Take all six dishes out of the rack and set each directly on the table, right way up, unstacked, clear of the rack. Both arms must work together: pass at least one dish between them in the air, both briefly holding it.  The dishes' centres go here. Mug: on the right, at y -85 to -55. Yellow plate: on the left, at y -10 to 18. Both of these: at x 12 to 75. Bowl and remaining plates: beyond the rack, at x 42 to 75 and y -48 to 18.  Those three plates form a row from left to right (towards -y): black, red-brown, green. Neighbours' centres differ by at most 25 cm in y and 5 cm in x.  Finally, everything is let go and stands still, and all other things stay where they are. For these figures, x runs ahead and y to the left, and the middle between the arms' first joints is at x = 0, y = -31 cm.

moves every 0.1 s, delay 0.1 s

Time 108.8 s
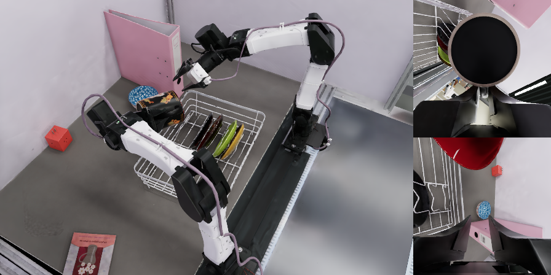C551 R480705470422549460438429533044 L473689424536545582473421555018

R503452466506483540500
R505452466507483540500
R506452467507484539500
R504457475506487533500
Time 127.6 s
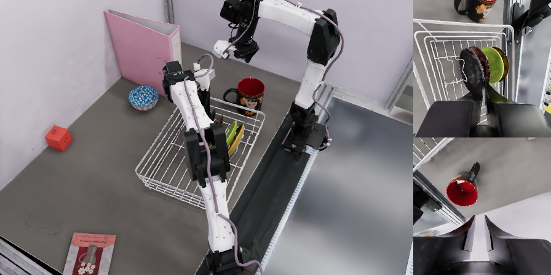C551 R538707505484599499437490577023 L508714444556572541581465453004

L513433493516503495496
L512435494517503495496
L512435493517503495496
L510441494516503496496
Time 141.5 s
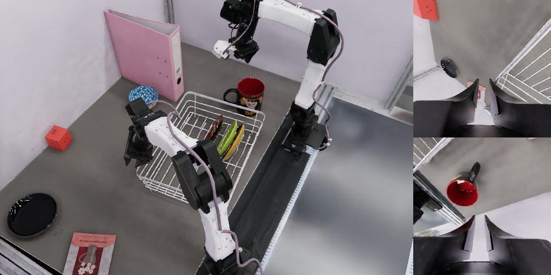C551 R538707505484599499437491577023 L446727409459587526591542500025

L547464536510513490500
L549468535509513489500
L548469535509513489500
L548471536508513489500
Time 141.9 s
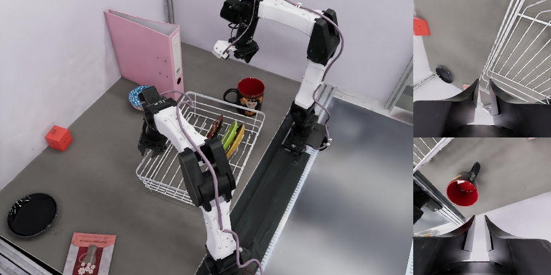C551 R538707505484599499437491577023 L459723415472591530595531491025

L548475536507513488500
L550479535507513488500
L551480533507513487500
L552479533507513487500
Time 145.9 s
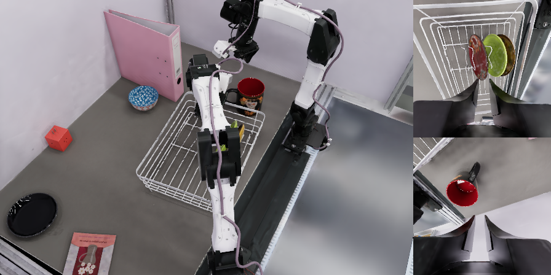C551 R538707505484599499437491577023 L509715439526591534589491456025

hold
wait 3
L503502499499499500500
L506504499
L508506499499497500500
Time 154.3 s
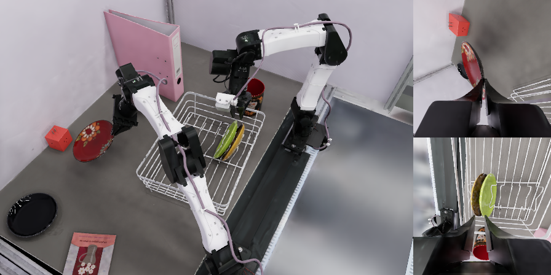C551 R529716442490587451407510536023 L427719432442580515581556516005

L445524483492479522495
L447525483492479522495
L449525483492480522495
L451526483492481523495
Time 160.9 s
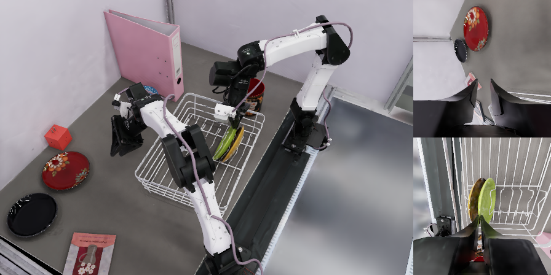C551 R527722437486587452408507539006 L431725415428570496561565546031

R497482495495499489495 L513477471514496493500
R499470495493499488495 L513478471514496494500
R504460494491498491495 L511481475513497494500
R509455492490498494496 L510484478511497495500
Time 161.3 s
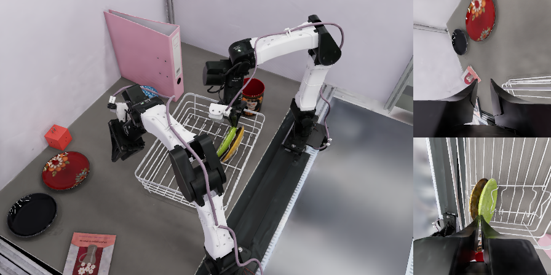C551 R526718436495587451409517538005 L436716404433574502562555556031

R514455492490497499496 L505492488508498496500
R517455491490497502496 L502500496504499497500
R513465492491497503496 L499505502
R514465492491497505496 L498508503
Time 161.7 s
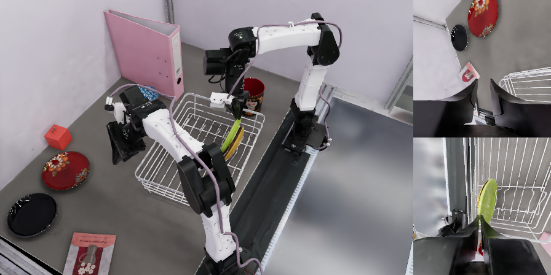C551 R529708436499585447409521536005 L438711399435575507562548561031

R511467492492497506496 L497507502
R510469491492497507496 L497507502
R507472491492498507496 L496506502
R507474491492497507496 L497506502
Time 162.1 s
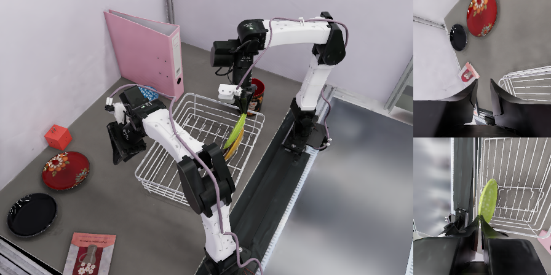C551 R533702435496583445408519535005 L438711399435576508563547562031

R506477491492497507496 L497506502
R505478491493497506496 L498505503
R505479491493497506496 L498504503
R504479491493498506496 L498501503
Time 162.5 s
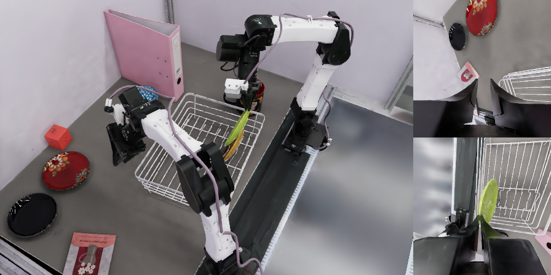C551 R535698435493582443407516533005 L438713399436577507563547561031

R504480491493498506496 L498499502
R504480490492498506496 L498497502
R503482490493498505496 L499498502
R500485491493498504496 L499498501
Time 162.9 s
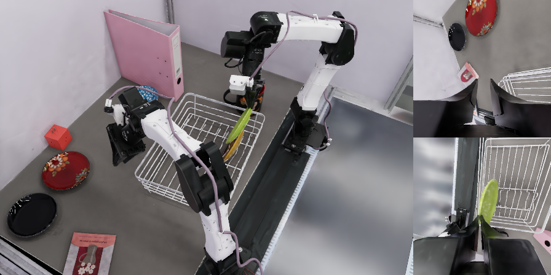C551 R537696435491581443406513533005 L438713400436577507563547561031

R499487491494498503496 L500498501
R498488491494498502496
R498488491494498502496
R498488491494498502496
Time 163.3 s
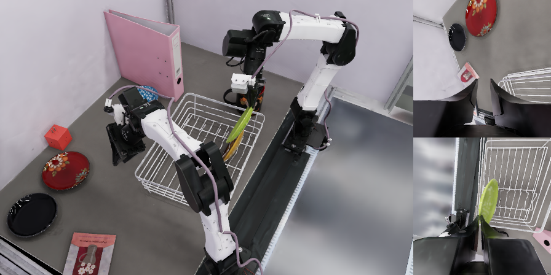C551 R538695435491581442406512533005 L437713400436576507563547562031

R497490492494498502496
R497494494496498502496
R497498496
R497500499
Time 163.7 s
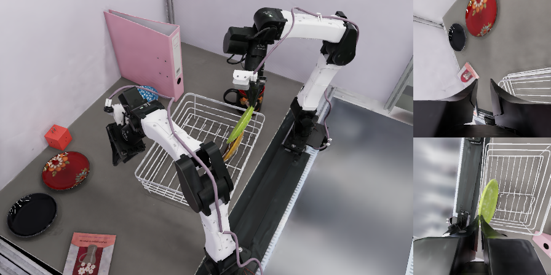C551 R538692433490578438406513531005 L437713400436576507563547562031

R497501500
R497501500
R497501501
R497501500
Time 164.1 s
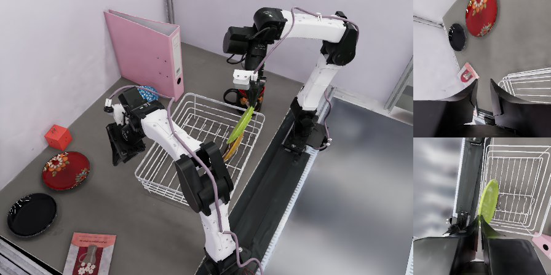C551 R538692433491577437405513530005 L437713400436576507563547562031

R498501500
hold
hold
hold
hold
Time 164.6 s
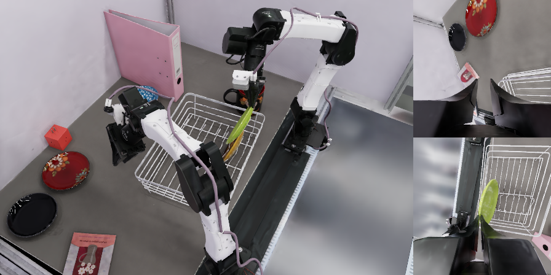C551 R537692433491577437405513530005 L437713400436576507563547562031

hold
hold
hold
hold
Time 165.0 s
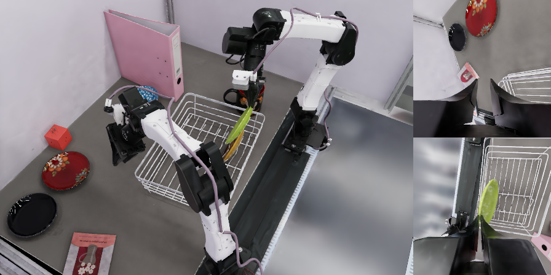C551 R537692433490577437405512530005 L437713400436576507563547562031

hold
R491498504502500504496
R482496506503500508496
R468493509504499513496
R457491511505499517496
R449493513506498519496
R446496515506498520496
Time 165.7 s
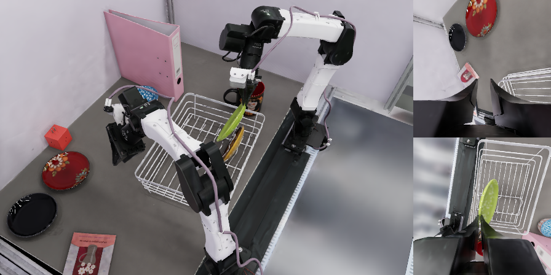C551 R531690433484577438404502528005 L437713400436576507563547562031

R445498517507498519496
R444498517507498519496
R443499517507498519496
R443499517507497519496
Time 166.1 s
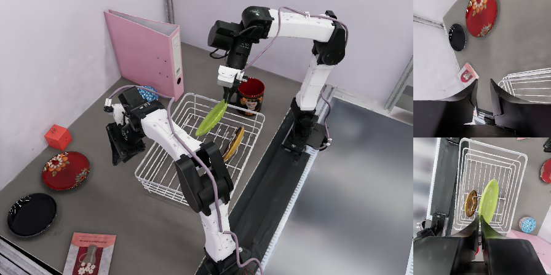C551 R517691436475577441404488526005 L437713400436576507563547562031

R443501517507498518496
R443501518507498518496
R443503518507498517496
R443503518507498517496
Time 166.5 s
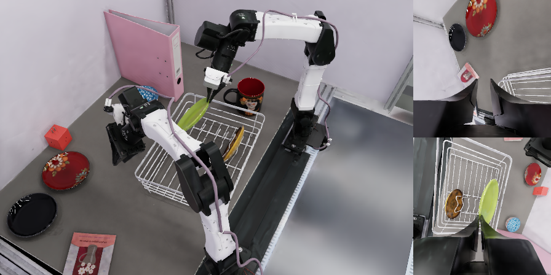C551 R504694439467576444406476522005 L437713400436576507563547562031

R443504519507498516496
R443506518507498516496
R444507519507498515496
R444508519507498515496
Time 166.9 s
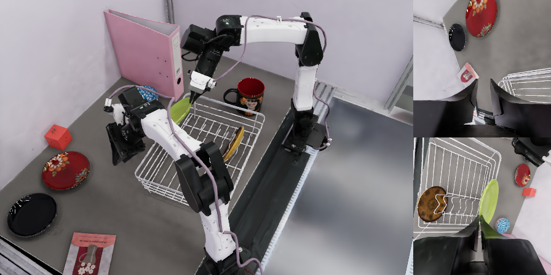C551 R490698442462575446408466518005 L437713400436576507563547562031

R445508519506499515496
R445508519506499515496
R446508520506499515496
R445507520506499515496
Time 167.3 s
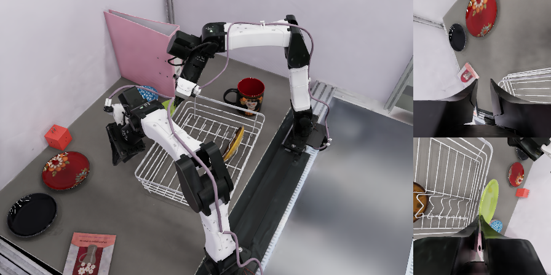C551 R478704445458574448410459514005 L437713400436576507563547562031

R445507520506499515496
R445508520506499515496
R446509520506499516496
R446509521506499516496
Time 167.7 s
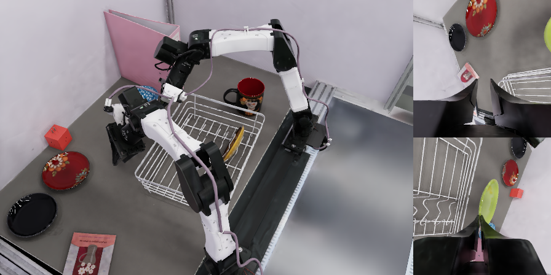C551 R465710447454573449413453511005 L437713400436576507563547562031

R446509521507500516496
R445507522507500517496
R446507521506500517496
R447508522506500517496
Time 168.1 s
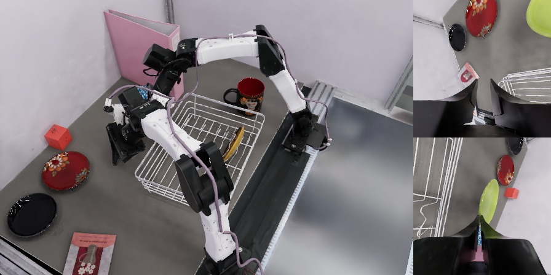C551 R453718450450571450416446508005 L437713400436576507563547562031

R447508522506500518496
R447508523506500518496
R448509522506500518496
R448509522506500519496
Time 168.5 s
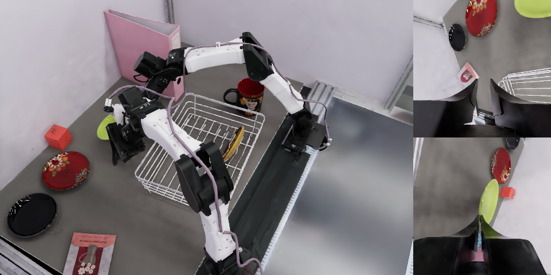C551 R442725452445568451421440505005 L437713400436576507563547562031

R450510521506501519496
R451511521506501519496
R454514521506501519496
R457515521506501519496
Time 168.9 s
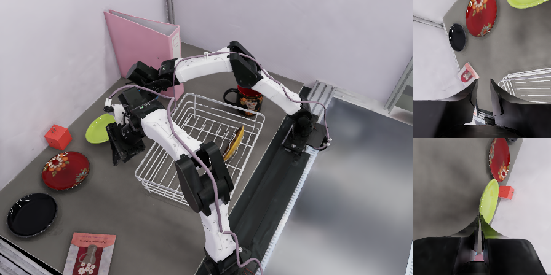C551 R430735455439564453427432502005 L437713400436576507563547562031

R467505519505502516496
R474503518504502514496
R478499516504502513496
R478498516504502514496
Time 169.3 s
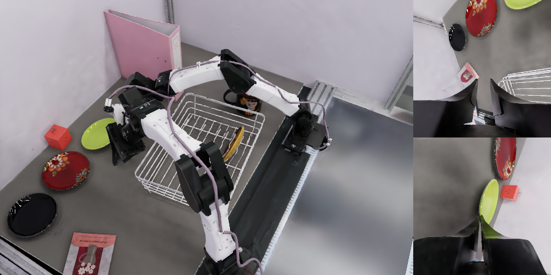C551 R425745456437562453430429500005 L437713400436576507563547562031

R482497515503502512496
R486504515503502509496
R490507515503502507496
R492510515502502506496
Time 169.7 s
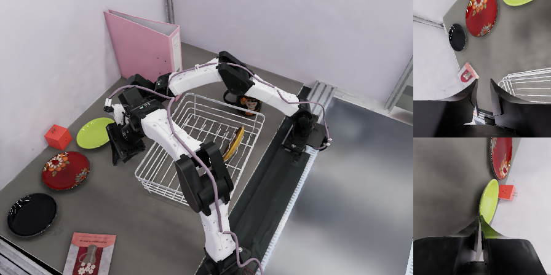C551 R422746457433558454435424500005 L437713400436576507563547562031

R493511514502502505496
R493511514502502505496
R494511514502502504496
R495513513502502504496
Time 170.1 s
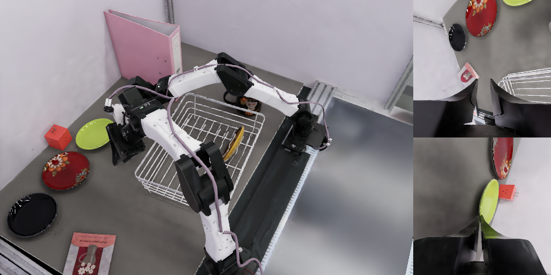C551 R421748457432557454437423499005 L437713400436576507563547562031

R497515513502502503496
R498514513502502502496
R499513513501503501496
R499512513
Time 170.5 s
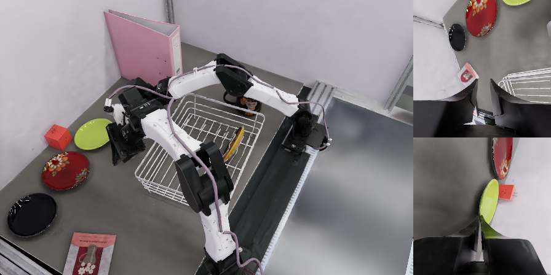C551 R420749457430555454439421499005 L437713400436576507563547562031

R500512513
R500512513
R500512513
R500511512
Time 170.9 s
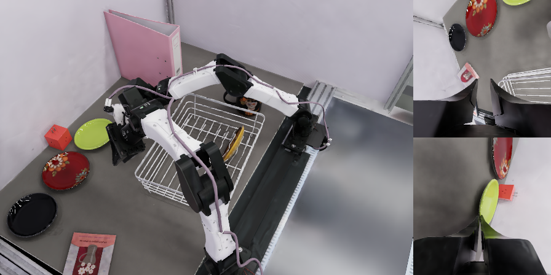C551 R420749457430554454439421499005 L437713400436576507563547562031

R501510510
R501508507
R502506503
R502505501
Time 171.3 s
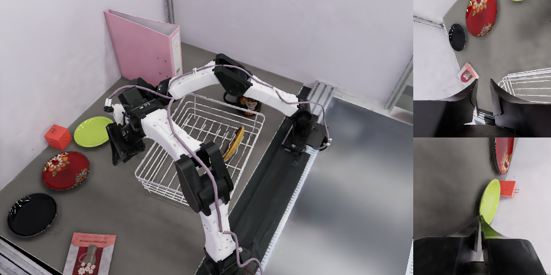C551 R419750460428554455440420499005 L437713400436576507563547562031

R502504500
R502503499
R502503499
R502503499
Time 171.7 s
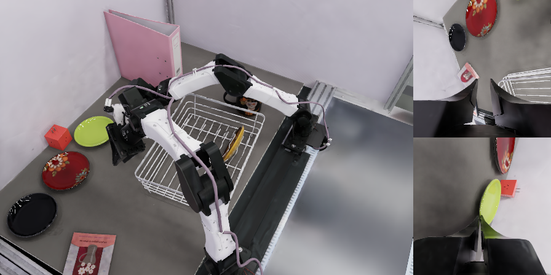C551 R419751461428554456440420499005 L437713400436576507563547562031

R502503499
R502502498
R502502498
R502502499
R502502499
R502502499
R501502498
R501501498
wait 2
R501501500500499500528 L510500503500504498500
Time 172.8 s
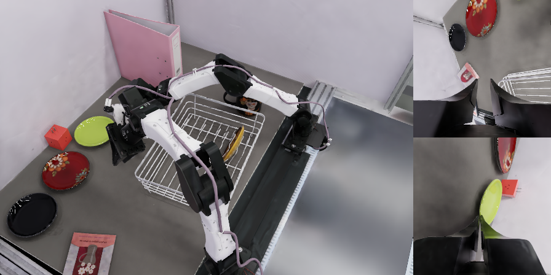C551 R419751461429555457439420499005 L437713400436576507563547562031

R500501500500499500528 L520501507500507496500
R500500500500499500525 L532502512499512493500
R497496499 L543502515499516490500
R501490502 L549505516499518487500
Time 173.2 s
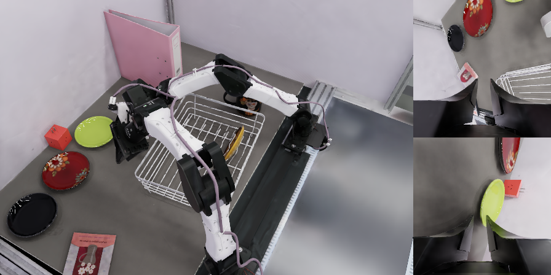C551 R420753461430557456437422499032 L441712402437577510566546559031

R506486504 L551507514498519486500
R514479509 L551508513498519486500
R523471514 L551509512497520486500
R532467518 L552509512498520486500
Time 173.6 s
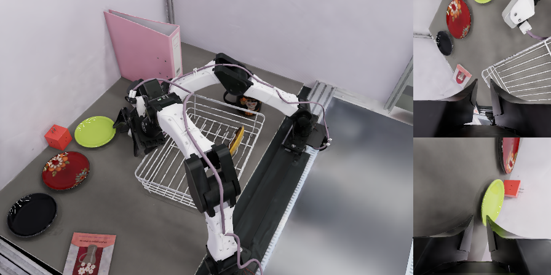C551 R422753461430556456438422498032 L455712408447583519579540548031

R536463520499501502500 L552509512497520486500
R535457519498502502500 L553509511497520486500
R531450517497503503500 L553509511497520486500
R526443515496505504500 L552508511498520486500
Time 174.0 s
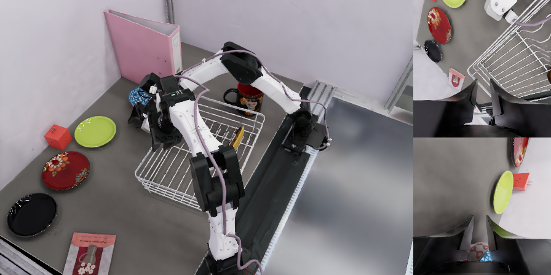C551 R435752467433561458432427501032 L468713413459588526589532533031

R527441514495506504500 L552506512499520486500
R529442514493509502500 L551505512499521486500
R530446515492510501500 L552504513500521486500
R532450516491512500500 L552503513500521486500
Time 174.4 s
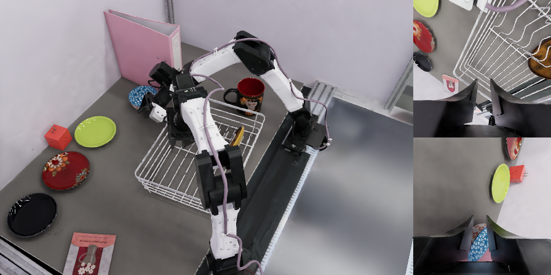C551 R445743472432562460431428508032 L482715417473592530596522517031

R534454517491514499500 L552503514500521487500
R535457517490516498500 L552504514500521487500
R535457517490517498500 L552505514499521487500
R535458518490518498500 L552508514499521486500
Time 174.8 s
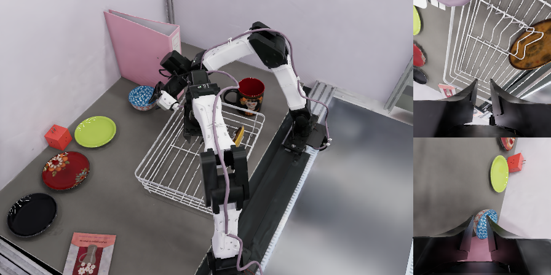C551 R455735476430562464429433522032 L496714421487593536599514501031

R536460519490519498500 L552510514498521486500
R537461520490520499500 L553514513497521486500
R538463520490521499500 L554514513497521486500
R539464519490521499500 L554514513497521486500
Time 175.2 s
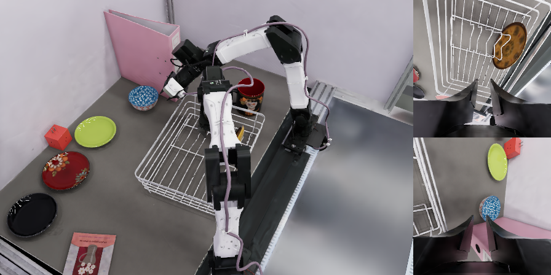C551 R465728480428562470431439538032 L508713425500592538599506487031

R538465518489522499500 L554512513498521486500
R538466518489522500500 L549511512498519487500
R538469517490522500500 L544511509498518488500
R528475513492517501500 L532510506498514491500
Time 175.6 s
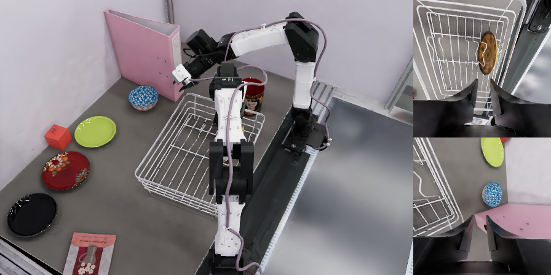C551 R477720486425563479439446558032 L523714429516592537595496469031

R525477511493515501500 L522510504498510493500
R521480510494513502500 L514509502498507494500
R522482510494513501500 L511509502498505495500
R520480509496512502500 L510509502498505495500
